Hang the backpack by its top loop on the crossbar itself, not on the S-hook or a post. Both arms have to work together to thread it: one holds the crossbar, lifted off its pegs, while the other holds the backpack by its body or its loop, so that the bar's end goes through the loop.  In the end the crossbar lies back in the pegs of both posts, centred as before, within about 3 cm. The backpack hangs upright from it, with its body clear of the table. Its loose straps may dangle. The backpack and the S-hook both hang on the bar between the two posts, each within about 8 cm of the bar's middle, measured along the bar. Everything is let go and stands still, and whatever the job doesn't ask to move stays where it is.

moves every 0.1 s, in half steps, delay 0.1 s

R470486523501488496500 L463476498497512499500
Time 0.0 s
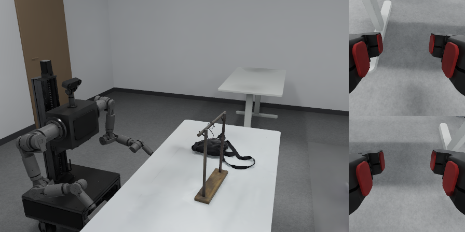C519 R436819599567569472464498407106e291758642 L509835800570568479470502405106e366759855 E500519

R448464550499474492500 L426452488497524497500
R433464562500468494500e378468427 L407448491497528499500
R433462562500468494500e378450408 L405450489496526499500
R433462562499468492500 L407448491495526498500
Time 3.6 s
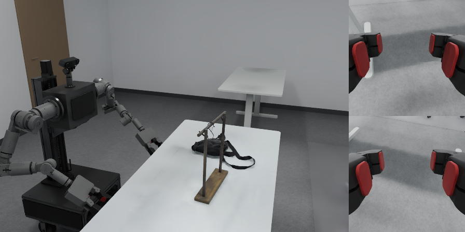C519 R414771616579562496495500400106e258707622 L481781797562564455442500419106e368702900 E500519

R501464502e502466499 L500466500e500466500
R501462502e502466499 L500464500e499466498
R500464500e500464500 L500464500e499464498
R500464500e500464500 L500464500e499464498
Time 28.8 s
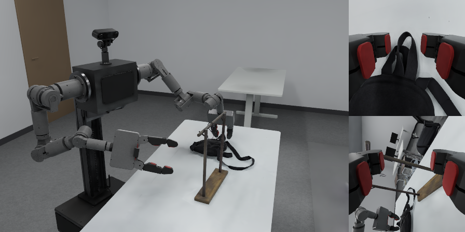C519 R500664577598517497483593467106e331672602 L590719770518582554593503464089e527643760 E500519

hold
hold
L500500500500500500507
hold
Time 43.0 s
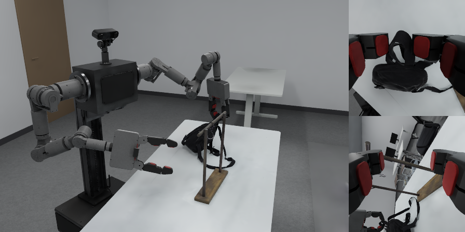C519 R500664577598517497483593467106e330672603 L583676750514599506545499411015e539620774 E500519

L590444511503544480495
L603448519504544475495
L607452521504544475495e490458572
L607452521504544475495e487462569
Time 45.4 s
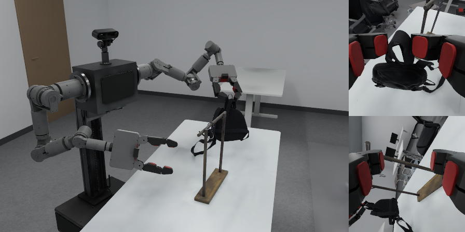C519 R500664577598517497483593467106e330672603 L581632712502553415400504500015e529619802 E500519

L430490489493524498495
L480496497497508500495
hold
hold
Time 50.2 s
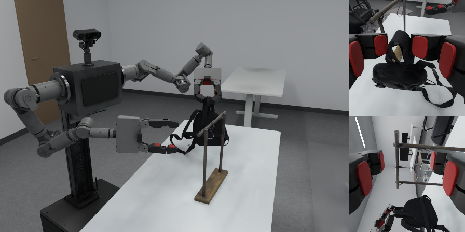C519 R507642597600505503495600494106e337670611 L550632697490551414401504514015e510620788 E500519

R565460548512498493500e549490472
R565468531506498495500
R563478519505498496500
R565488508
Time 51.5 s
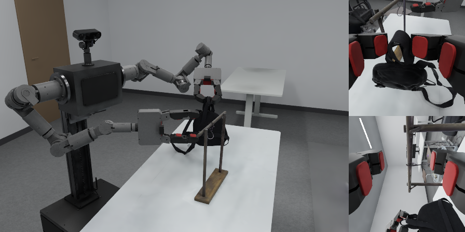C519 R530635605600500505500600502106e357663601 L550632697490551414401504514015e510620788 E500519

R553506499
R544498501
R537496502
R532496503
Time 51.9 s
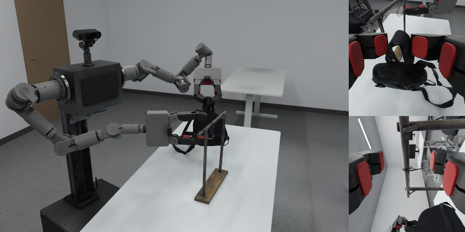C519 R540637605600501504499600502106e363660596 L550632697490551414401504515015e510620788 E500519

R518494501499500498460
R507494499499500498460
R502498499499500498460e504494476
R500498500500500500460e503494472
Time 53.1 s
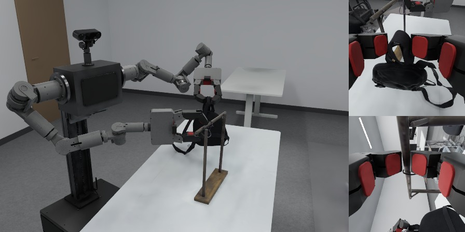C519 R544634606600500505500600502002e369655586 L550632697490551414401504515015e510620788 E500519

R500492500e506488472
R499496498e504490476
hold
hold
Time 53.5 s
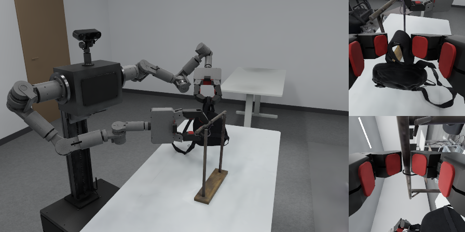C519 R544633606600500505500600501002e370653583 L550632697490551414401504515015e510620788 E500519

hold
hold
hold
hold
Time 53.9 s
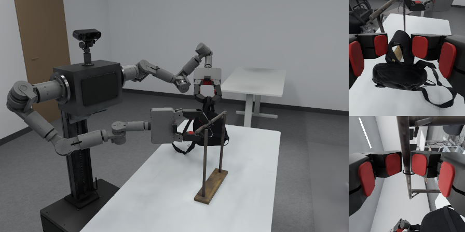C519 R544633606600500505500600501002e370653583 L550632697490551414401504515015e510620788 E500519

hold
hold
hold
hold
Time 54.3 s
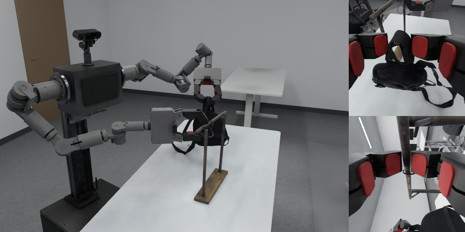C519 R544633606600500505500600501002e370653583 L550632697490551414401504515015e510620788 E500519

hold
hold
hold
hold
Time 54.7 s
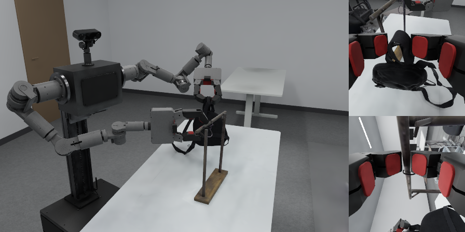C519 R544633606600500505500600501002e369653583 L550632697490551414401504515015e510620788 E500519

hold
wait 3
R488490507 L494500495
R477478513 L489502489
R465480520501496502500e490494457 L486504485
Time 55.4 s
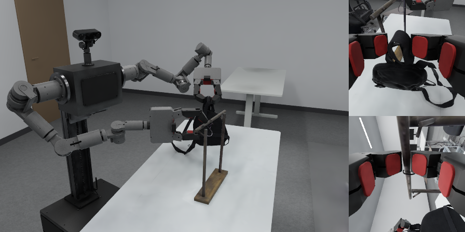C519 R541630608600500506500600501002e368653579 L549631696490551414401505515015e509621788 E500519

R456490522500494503500e482498451 L485506487
R449498522498494501500 L485506487
R444500529500492500500 L486506485
R441502531500492500500 L486504485
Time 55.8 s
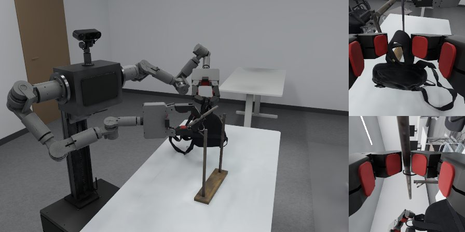C519 R532627613599499510501600501002e364654573 L546633693490551414401505515015e509624787 E500519

R439502529500492500500 L485504487
R439502529500492503500 L485506487
R439502529500492503500 L485506487
R465502517 L491502492
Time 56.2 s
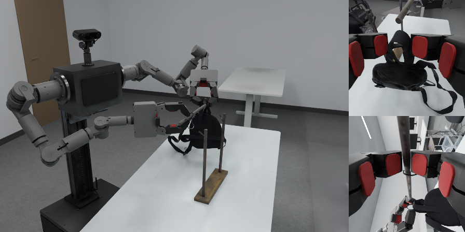C519 R518627620599500516500600501002e358657568 L543634690490551414401505515015e508627786 E500519

R491500505
hold
hold
hold
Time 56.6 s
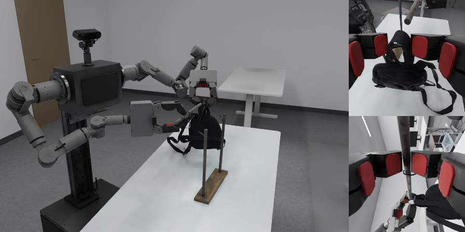C519 R517627620599500517500600501002e356657567 L542634690490551414401505515015e508628785 E500519

hold
hold
hold
hold
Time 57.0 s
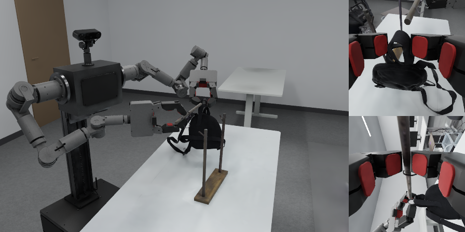C519 R517627620599500517500600501002e356657567 L542634690490551414401505515015e508628785 E500519

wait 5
L496498485
L491498469
L489498463
L490496465
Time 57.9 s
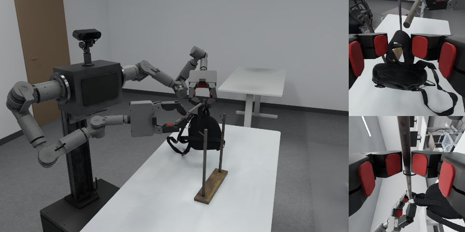C519 R517627620599500517500600501002e356657567 L541634685490551415401505515015e508629784 E500519

L489496466
L487496464
L486496463
L486496463
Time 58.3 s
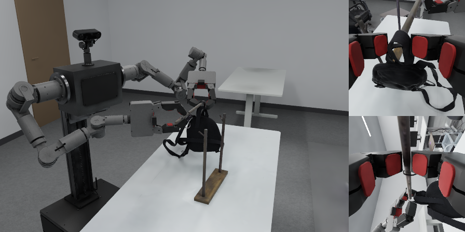C519 R517627620599500517500600501002e356657567 L538633678490551415401505515015e508630781 E500519

L485496464
L485496464
L485496464
L485496464
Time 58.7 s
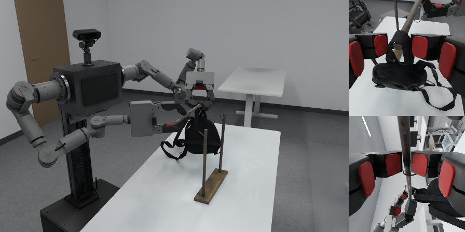C519 R517627620599500517500600501002e356657567 L535633669490551415401505515015e509632777 E500519

L486498463
L486496463
L491498479
L499498496
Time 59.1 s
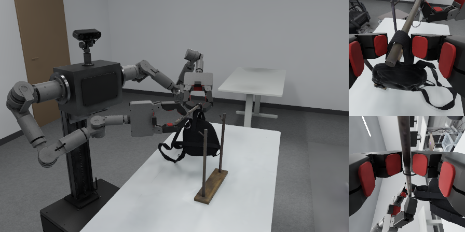C519 R517627620599500517500600501002e356657567 L532632663489551414401505515015e509633775 E500519

hold
hold
hold
hold
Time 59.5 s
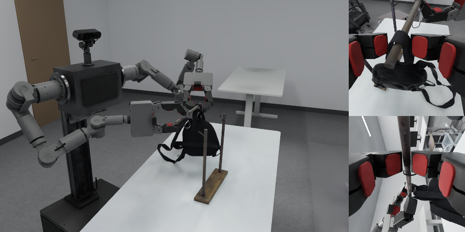C519 R517627620599500517500600501002e356657567 L532632664490551414401505515015e510633774 E500519

R500500503502502499500 L491496479
R499500506 L484492459
R499498508503502498500 L479490450502502499495
R499500508503504498500 L480492452503504498495
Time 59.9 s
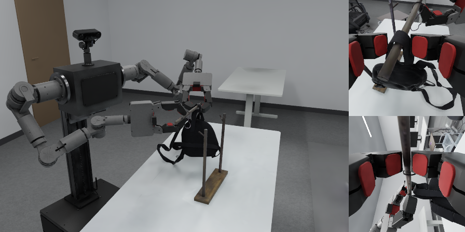C519 R517627621599499516501600501002e356659570 L529632657489551415401505515015e511632772 E500519

R501500507 L480492452
R501498507503502500500 L480492452502502499495
R499498506504502499500 L479494450503502498495
R501498507 L479492450
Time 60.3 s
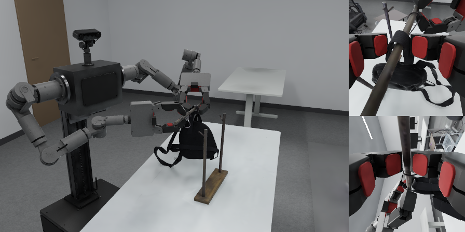C519 R517627622599498514501600504002e356660574 L525631647488553416402506517015e513630766 E500519

R512500499502504499500 L496492455502502499495
R523500490 L511496459502504499495
R535498480502504499500e523486497 L531498461
R546498472 L545498463500504500495
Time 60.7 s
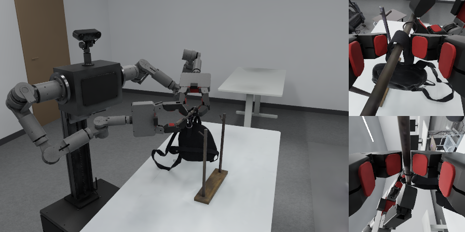C519 R522629621599498511501600505002e358660577 L527630638487554417402506519015e516626759 E500519

R551496465 L554498465
R551496468500502500500 L554496465500504500495
R551496468500504500500 L553496464
R551494471 L553496464499504498495
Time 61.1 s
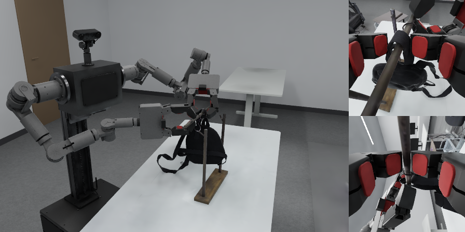C519 R534629613600498509501600505002e364655576 L540631630485554418402505522015e519619752 E500519

R548498470500504500500 L550498466
R544500471 L545498470
R532504483 L533504477
R521510488 L522510486500502500495
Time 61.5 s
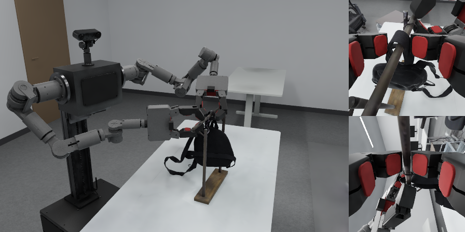C519 R541629608600498507501600505002e368653578 L548631625484554417403506522015e520614747 E500519

R514514495e506494498 L512514493
R509516498e504494495 L508516494
R508516497 L506518495
R506516498 L506518498
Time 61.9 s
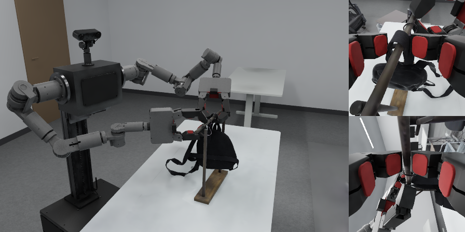C519 R544633606600498507501600505002e369652578 L550634624484554418403506523015e520613746 E500519

R503508500 L504510499
hold
hold
hold
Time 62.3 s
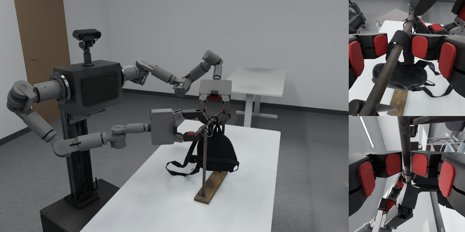C519 R544633606600498507502600504002e369652579 L551636624484554418403505523015e520614746 E500519

hold
hold
L500502500500500500540
L499504498500500500540
L500500500500500500540
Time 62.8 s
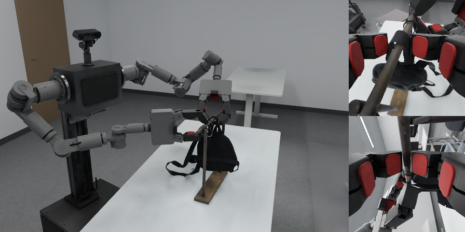C519 R544635606600499507501600505002e369653579 L551636624484554417403506523055e520614746 E500519

L501496504500500500540
R497504500499500498540 L501496504500500500540
R494506499499500498540e498494481 L501496504500500500525
R490504500500500500540e498490468 L502482509500500500512
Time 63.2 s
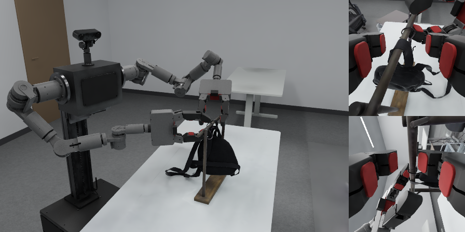C519 R543635607600498507502600506047e369653579 L550635624484554417403506523104e520613746 E500519

R489502496498502501540 L501468512
R488500497500502500540 L503450518500498500500
R487500500500500500524 L504440522500496500500
R470498498500500500509e480502468 L505430526500494500500
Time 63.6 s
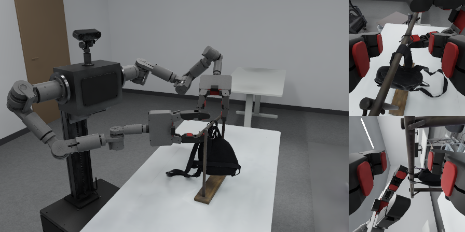C519 R540634606600497507502600504106e366653573 L551624627485553417403506522106e521607747 E500519

R452502494e469508461 L505428529
R441506493 L506430528500496500500
R434506490 L506434528500494500500
R461504495 L503462518
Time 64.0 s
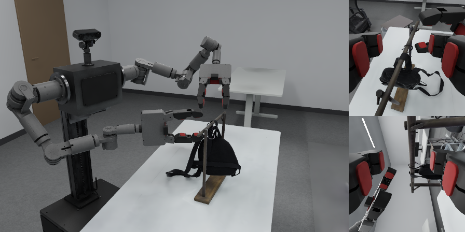C519 R530634605600497507503600504106e361655569 L552611632488553416402506519106e522601749 E500519

R489504496 L501488507
hold
hold
hold
